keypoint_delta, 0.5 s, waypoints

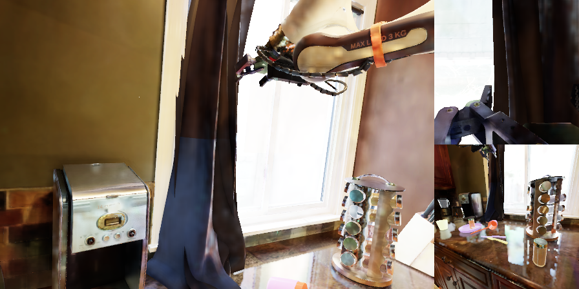R 87 -121 831, -39 49 78, -89 0 -45, 88. Camera 517, 1 10 100, 100 -9 0

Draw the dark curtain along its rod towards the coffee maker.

R504505489492502497501502497
